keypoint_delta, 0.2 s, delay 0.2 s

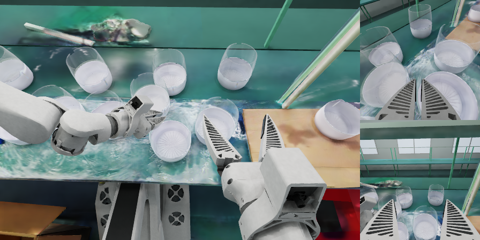R 114 333 173, -2 35 94, 100 2 1, 119. L -75 597 326, 45 73 51, 66 11 -74, 13. Base. Camera 747, -1 89 46, 100 1 0

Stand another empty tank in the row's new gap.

R500500500 L501505500493497509510500490
